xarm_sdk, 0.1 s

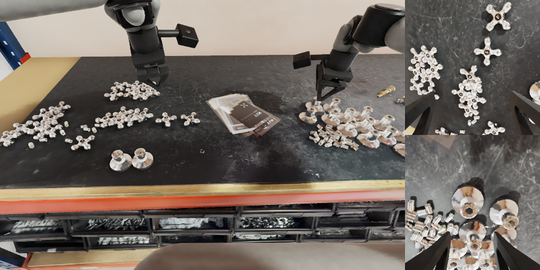R 571 -294 106, 10 0 -100, 96 -27 9, 45. L 526 175 190, 35 0 -94, -90 -27 -34, 78. Base. Camera 68 58 439, 70 0 -71, 0 -100 0
right.set_servo_cartesian([571.0, -293.6, 106.0, 174.7, -1.4, 74.2])
right.set_gripper_position(425)
left.set_servo_cartesian([526.1, 174.8, 190.3, -160.2, -5.2, -75.4])
left.set_gripper_position(734)
base.move(0.0, 0.0, 0.0)

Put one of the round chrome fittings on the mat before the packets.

right.set_servo_cartesian([572.8, -292.4, 95.6, 176.3, -1.1, 74.1])
right.set_gripper_position(430)
left.set_servo_cartesian([526.3, 174.6, 190.4, -160.2, -5.2, -75.4])
base.move(-0.2, 0.0, 0.0)
